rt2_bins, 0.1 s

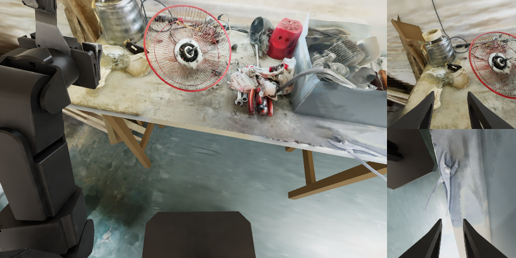R 390 -450 107, 10 16 -98, 91 -40 3, 28. L 532 237 218, 96 -4 -27, -10 -97 -22, 44. Base. Camera 216 26 432, 50 0 -87, -1 -100 0

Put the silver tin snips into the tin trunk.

0 127 127 126 128 130 128 185 128 128 128 128 128 128 139 128 128 128
